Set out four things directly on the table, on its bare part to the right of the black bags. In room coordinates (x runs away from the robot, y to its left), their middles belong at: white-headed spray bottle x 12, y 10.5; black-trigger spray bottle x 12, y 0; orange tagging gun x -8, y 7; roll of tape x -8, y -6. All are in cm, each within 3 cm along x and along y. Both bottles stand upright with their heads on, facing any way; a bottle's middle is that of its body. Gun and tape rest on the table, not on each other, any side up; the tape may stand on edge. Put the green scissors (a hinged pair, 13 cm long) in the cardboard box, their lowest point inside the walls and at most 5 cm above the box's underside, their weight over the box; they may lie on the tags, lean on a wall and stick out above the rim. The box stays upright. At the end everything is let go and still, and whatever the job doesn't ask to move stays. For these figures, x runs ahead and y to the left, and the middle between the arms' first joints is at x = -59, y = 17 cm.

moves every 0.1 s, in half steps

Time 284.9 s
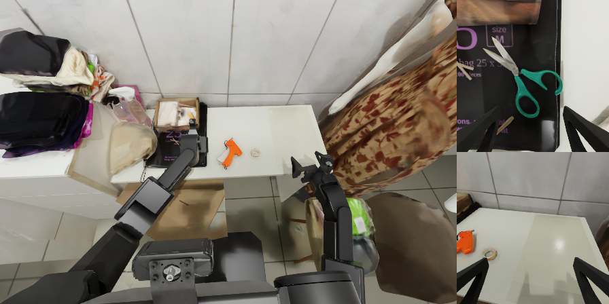C563 R577662332477525594597500524099e591661210 L468691355498592539600500505071e423659278

L498500504
L498500504
L498500504
L498500504
L498500502
hold
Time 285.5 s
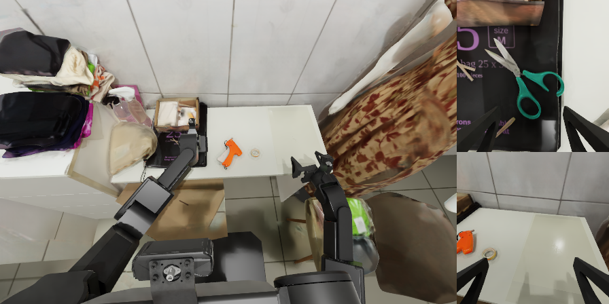C563 R577662332477525594597500524099e591661210 L467691355498592539600500506071e423659278

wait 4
L496516498
L494532496
L495544488
L499554480
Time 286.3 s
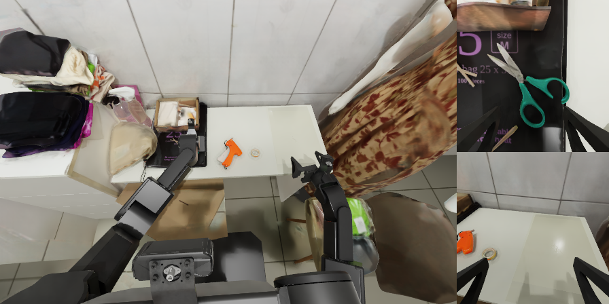C563 R577662332477525594597500524099e591661210 L466694357497591541600501506071e423660277

L501550478494500500500
L501538480494498500500
L505520486e496500498
L507514488e496500500
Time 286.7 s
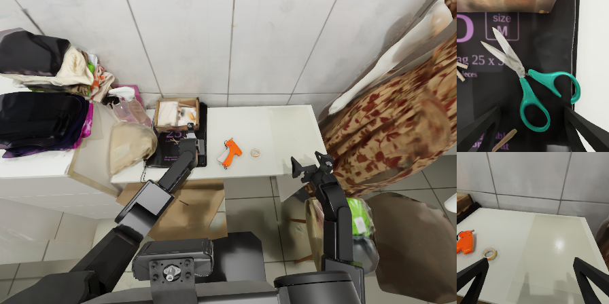C563 R577662332477525594597500524099e591661210 L466699355497592539600499508071e423661276

L504510492
L502508494
L502508494
L502506494
L502506494
